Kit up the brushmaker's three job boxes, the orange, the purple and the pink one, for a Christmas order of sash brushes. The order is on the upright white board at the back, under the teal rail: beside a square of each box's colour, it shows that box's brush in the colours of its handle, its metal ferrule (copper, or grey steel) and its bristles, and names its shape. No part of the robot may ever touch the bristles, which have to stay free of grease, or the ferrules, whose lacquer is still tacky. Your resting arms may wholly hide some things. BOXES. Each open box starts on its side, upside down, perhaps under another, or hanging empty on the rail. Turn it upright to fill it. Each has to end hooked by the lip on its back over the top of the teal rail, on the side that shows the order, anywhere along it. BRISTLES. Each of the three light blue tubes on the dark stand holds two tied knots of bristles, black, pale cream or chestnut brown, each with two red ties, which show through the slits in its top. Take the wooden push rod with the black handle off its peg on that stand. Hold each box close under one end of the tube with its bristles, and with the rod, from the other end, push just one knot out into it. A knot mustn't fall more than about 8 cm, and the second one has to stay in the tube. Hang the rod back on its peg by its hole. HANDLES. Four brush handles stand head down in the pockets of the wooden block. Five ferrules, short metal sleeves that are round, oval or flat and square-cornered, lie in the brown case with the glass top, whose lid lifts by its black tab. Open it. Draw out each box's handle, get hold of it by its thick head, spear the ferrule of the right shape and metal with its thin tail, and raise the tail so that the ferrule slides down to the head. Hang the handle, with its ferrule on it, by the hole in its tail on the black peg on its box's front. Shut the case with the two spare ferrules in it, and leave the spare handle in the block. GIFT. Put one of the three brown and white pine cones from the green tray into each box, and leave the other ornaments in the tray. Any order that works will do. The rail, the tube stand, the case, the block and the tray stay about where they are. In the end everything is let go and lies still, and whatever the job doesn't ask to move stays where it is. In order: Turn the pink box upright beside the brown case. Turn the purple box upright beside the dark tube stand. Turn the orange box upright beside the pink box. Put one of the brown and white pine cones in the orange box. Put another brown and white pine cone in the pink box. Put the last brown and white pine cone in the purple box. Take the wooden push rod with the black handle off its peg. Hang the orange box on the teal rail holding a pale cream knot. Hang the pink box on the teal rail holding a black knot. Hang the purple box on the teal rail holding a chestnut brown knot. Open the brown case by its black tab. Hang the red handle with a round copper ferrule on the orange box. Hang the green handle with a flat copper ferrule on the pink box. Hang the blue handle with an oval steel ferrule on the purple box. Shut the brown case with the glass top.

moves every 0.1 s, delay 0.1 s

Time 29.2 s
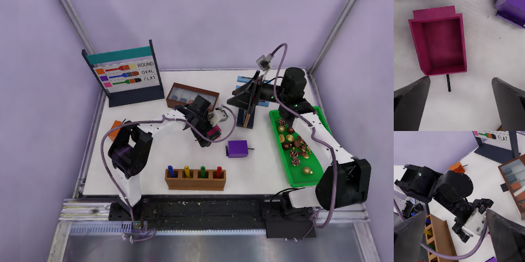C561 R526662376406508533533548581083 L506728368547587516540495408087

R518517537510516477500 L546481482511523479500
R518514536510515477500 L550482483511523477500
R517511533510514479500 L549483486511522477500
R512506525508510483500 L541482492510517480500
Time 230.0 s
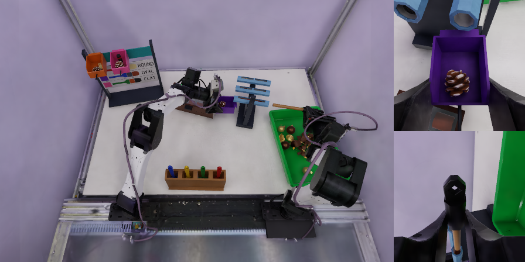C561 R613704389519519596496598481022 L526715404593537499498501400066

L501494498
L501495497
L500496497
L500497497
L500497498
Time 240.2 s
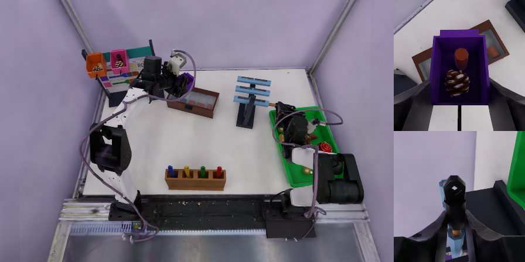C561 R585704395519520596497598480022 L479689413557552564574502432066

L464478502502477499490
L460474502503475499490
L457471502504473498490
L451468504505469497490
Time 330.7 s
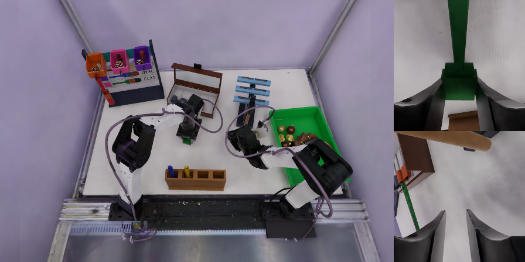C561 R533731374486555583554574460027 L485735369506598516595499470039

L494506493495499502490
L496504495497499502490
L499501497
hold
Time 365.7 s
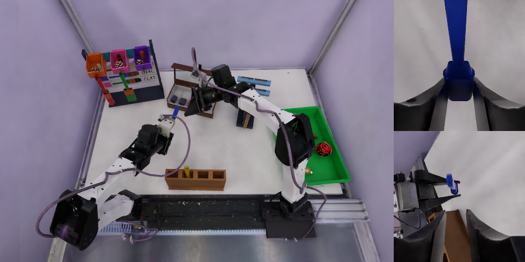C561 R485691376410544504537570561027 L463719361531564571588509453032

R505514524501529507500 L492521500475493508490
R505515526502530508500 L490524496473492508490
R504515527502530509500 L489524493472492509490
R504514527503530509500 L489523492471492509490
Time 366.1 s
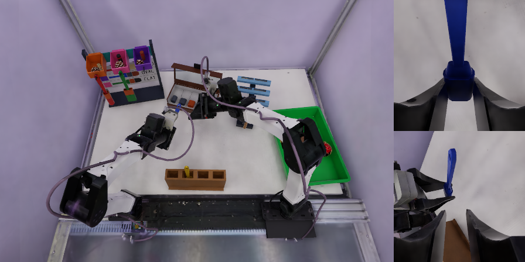C561 R489700377413544524550573547027 L462723364523579557590506456032

R503513527503531510500 L489523492471492509490
R502513524504530510500 L489523490470492509490
R502512522504530511500 L489522489470492509490
R503512522504530511500 L489520488469492509490
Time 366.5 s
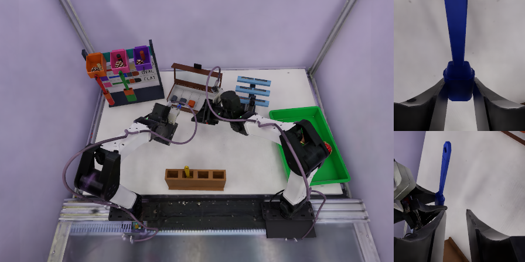C561 R492710381421542545558575532027 L461729366514591538592503461032

R504512523504531511500 L490518488471492509490
R505516523504531511500 L491516487472492509490
R506522521503531511500 L493516490478494507490
R508528519502530510500 L496516495484496505490
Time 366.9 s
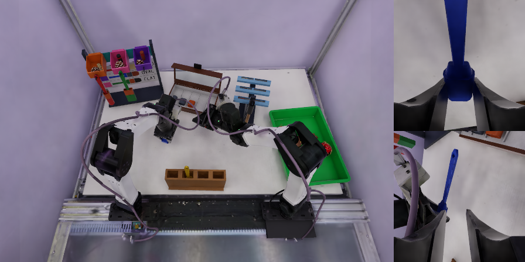C561 R494715383432536564559579518027 L461733368506598518594501466032

R507523517501524508500 L495512494489497503490
R507516516502522508500 L496508495492498502490
R506511516503519508500 L497504496493498502490
R506514512502518507500 L497503498493498502490
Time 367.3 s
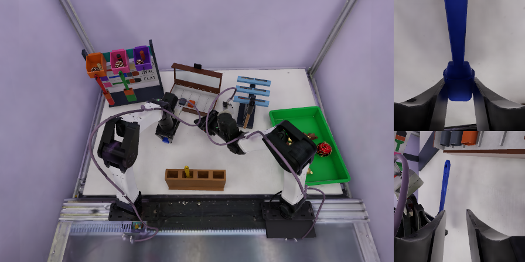C561 R496722386445533577557582505027 L461736370503599513595501468032

R505519509501516505500 L497504497493498502490
R505516507500512503500 L496505493493498502490
R504513507501511503500 L495505492493498502490
R505513506501510503500 L496504494493498502490
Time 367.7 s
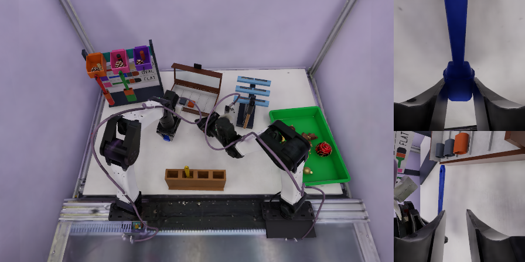C561 R497724387453530583553585499027 L462736372503599513595501468032

R504517505500511503500 L497504496493498502490
R504520503500510502500 L497505496493498502490
R504519503500510502500 L496505494493498502490
R504514503500508502500 L495505492493498502490
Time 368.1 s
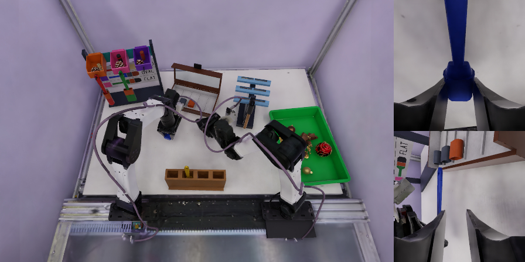C561 R497726388458529586551586496027 L463736374504599513595501468032

R503511503500506501500 L494504491493498502490
R502510502500504501500 L494504490493498502490
R502510502500503500500 L494504490493498502490
R501510501 L494504489493498502490
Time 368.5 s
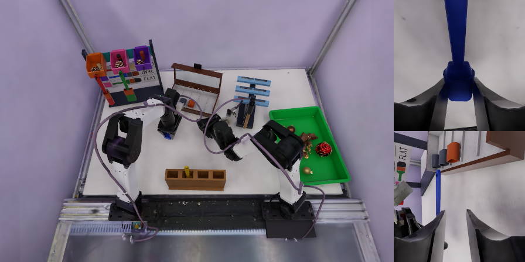C561 R498727389460528587550586494027 L463736375503599513595501468032

R501511501 L494504489493498502490
R501510501 L495504490494499501490
R501507500 L497502493496499501490
L499500496
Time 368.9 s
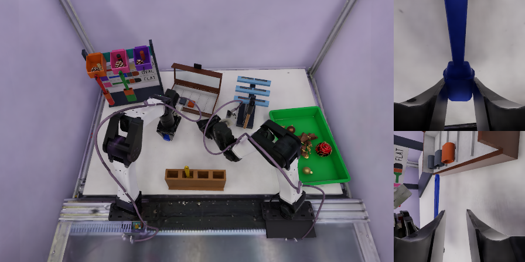C561 R498730389462529588550586493027 L461737373502600508595501469032

R499498501
R500499500
hold
hold
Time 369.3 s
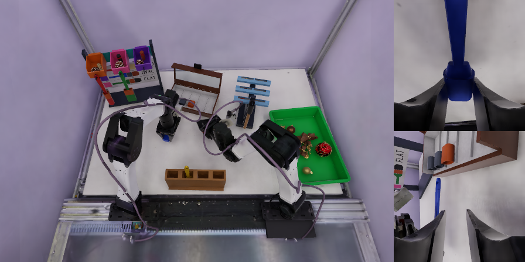C561 R498729389463528588550586493027 L461737372501600507595501470032

hold
L501500504
L501500507501502500490
L501501508
L500502508
L499502508
L498502507499503500490
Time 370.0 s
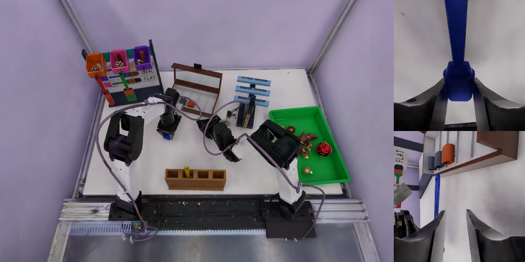C561 R498729389463528588550586493027 L462737374502600508595501470033

L497501504
L496501501
L497501499
L498501499
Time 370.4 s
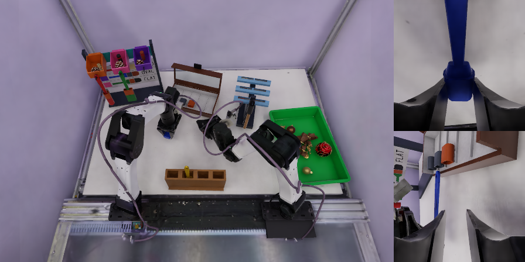C561 R498730389463528588550586493027 L461738376501600508595501469033

L498501499
L499501499
hold
hold
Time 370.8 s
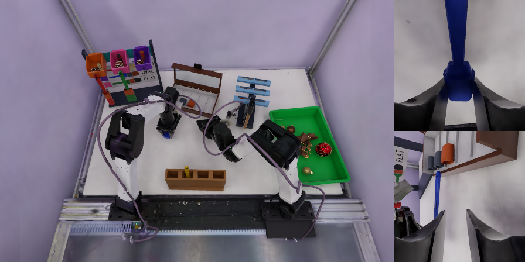C561 R498730389463528588550586493027 L461738376501600507595501468033

hold
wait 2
L501500503
L503499507
L503499509
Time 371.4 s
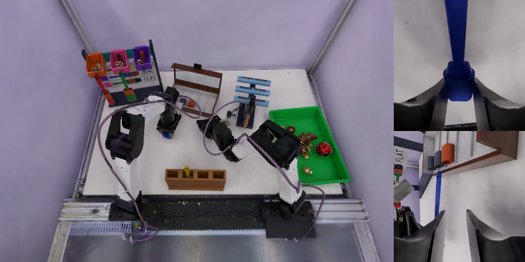C561 R498730389463528588550586493027 L461738376502600507594501467033

L504499510
L502499506
L502499506
L503499506
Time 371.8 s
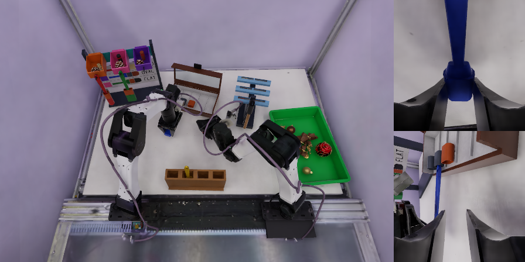C561 R498730389463528588550586493027 L462738379502600507594501467033

L502499506
L502499503
hold
hold
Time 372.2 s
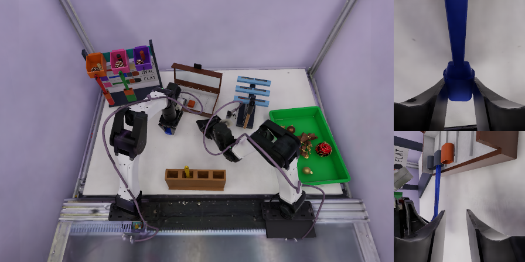C561 R498730389463529588550586493027 L463738381502600507594501467033

hold
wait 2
L503501505501498500490
L506503510
L508503518
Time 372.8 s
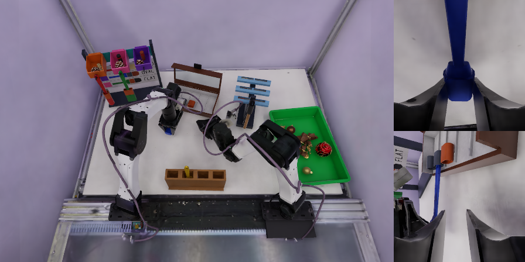C561 R498730389463529588550586493027 L463737381502600507594501467033

L509503521
L509501523
L509500523
L506499513
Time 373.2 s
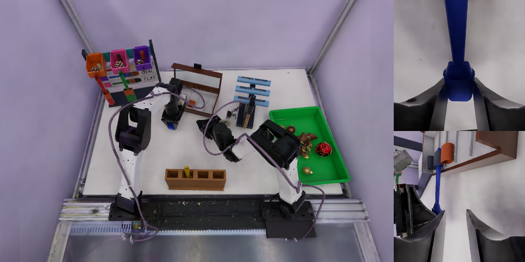C561 R498730389463529588550586493027 L466738389502600509594501467033

L505500511
L504501507498498501490
L505500511
L504501507
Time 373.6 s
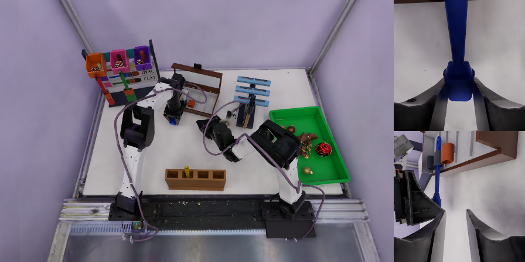C561 R498730389463529588550586493027 L468738395502600509594501467033

L503501504
L502500504
L503500506
L503501507
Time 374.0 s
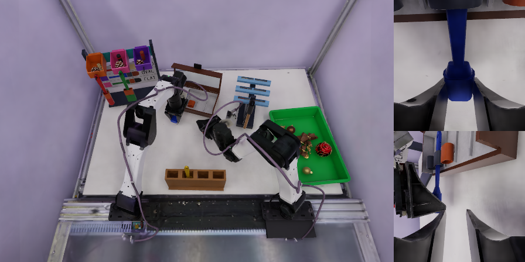C561 R498730389463529588550586493027 L469737398502600509595500467033

L503502505
L503502505
L501501502
hold
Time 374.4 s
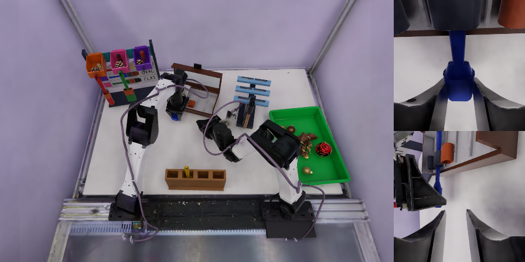C561 R498730389463529588550586493027 L470738401502600509595500467033

L500501498
hold
hold
hold
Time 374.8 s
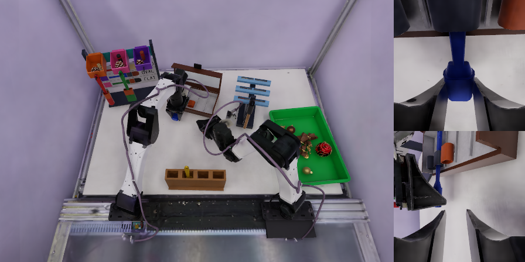C561 R498730389463529588550586493027 L470738400502600508595500468033

hold
hold
hold
hold
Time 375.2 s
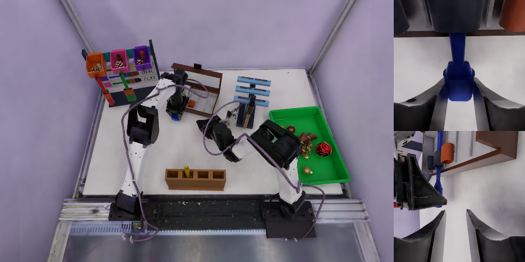C561 R498730389463529588550586493027 L470738400502600507595500469033

hold
R508494496500501494500 L500495501506501498490
R516489492500501488500 L500490503511501496490
R528481487500501481500 L500487503519501494490
R535475486502502475500 L502477507525501492490
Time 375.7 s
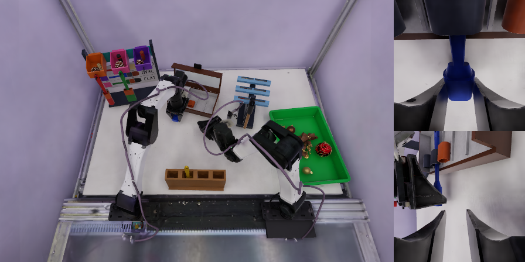C561 R501729387464532588554584492027 L469740399503600509595500469033

R540477484502502471500 L505473515531501490490
R544485483500502467500 L508468525536501488490
R535499486498502472500 L509472528531501490490
R537502485497502472500 L509473527530501490490
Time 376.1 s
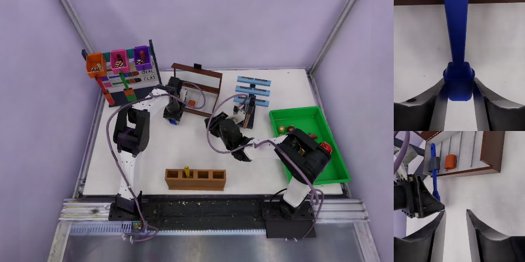C561 R510716383471533589568573495027 L468737395508596526595500469033

R540502484496502471500 L509473527530501490490
R537502484497501474500 L506476519526501491490
R540493485498501475500 L506471519527501491490
R543493485498501475500 L508467523529501491490
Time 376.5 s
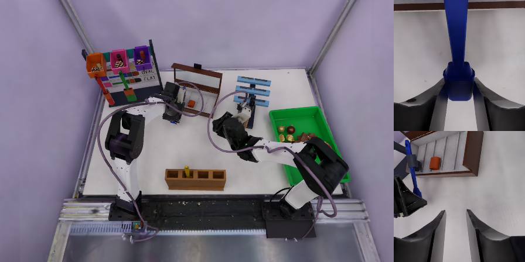C561 R518713379478539589581558494027 L468736397514590542595500469033

R544497485497501474500 L507469521528501491490
R548495485497501474500 L506468520528500491490
R550494485496501474500 L505466520529500491490
R553495485496502473500 L505466519529500491490
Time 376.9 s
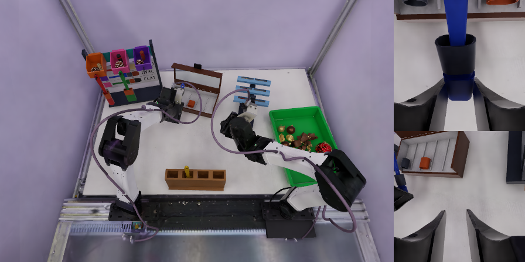C561 R527707375483542589590544496027 L469734398518581556595500469033

R554494485496502473500 L500461518529497493490
R553493484496502473500 L496457519529493494490
R554492484495502473500 L492454517528490496490
R542496489496502478500 L494458516524492496490
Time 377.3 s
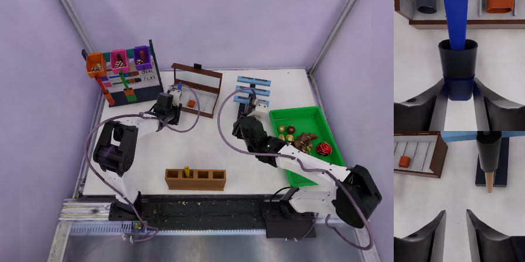C561 R540702370491545589596527496027 L467731399519570569596501472033

R541493489496502479500 L488457514525490496490
R541490489497501479500 L483457511526488496490
R535489492497502482500 L484462508523489496490
R526489497499502487500 L478457509526487496490
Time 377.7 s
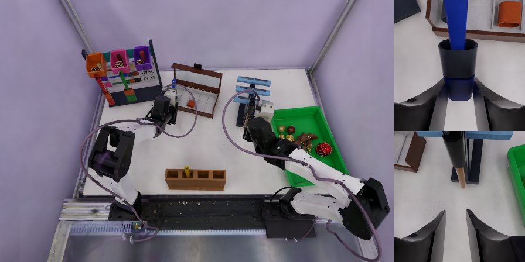C561 R551700366498548587599511496027 L463726399513560579598505481033

R515493501499502491500 L474453510529485496490
R510497503499502493500 L467454508531482496490
R508496504500502495500 L464452509533481496490
R507495504501503496500 L462450513534479496490
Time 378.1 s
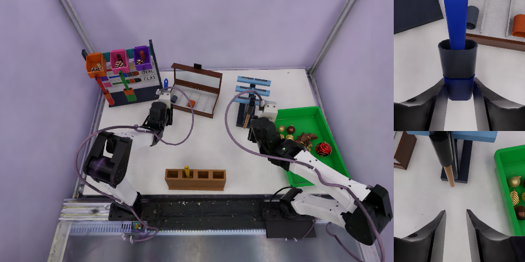C561 R554699365501549587600504496027 L457722398503547588599507493033

R506495505501503496500 L463451514534480496490
R505495505501503497500 L471455512529484496490
R503496504 L476462513526486496490
R503498502 L479472512522488497490
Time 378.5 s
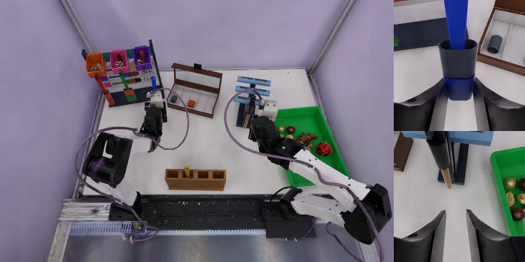C561 R555698366504549587600502495027 L449715401489527596599505510033

R501500500 L483479509518490498490
L486483508514493498490
L489482508511495499490
L490483509510497499490
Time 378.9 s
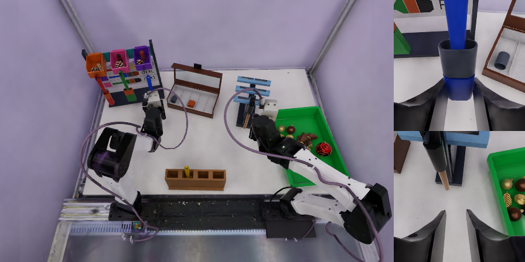C561 R556698366505548587600501493027 L446714404482518597598503518033

L492485511509497499490
L493483513509498499490
L495480515509499499490
L496478512510499499490
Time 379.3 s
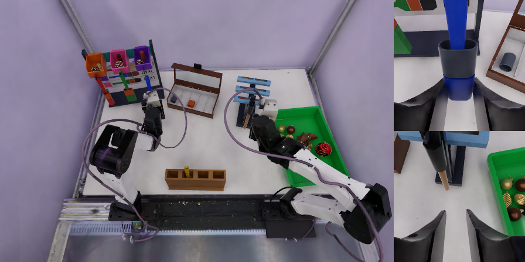C561 R556698366505548587600501493027 L444716406480518596598503520033

L497478509509500499490
L498479506509500499490
L498479505509500499490
L499479505509500499490
